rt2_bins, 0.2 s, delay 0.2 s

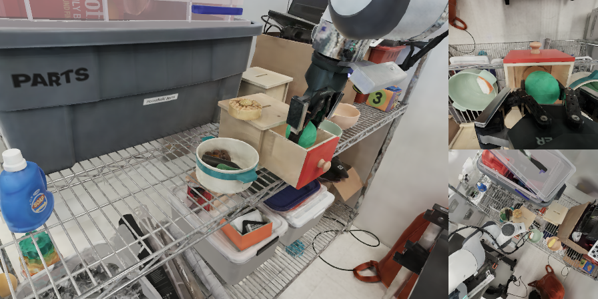R 620 -96 94, 11 1 -99, -1 100 1, 56. Camera 357 382 353, 61 -60 -51, -65 -75 10

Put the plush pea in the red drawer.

0 131 128 124 128 128 128 208
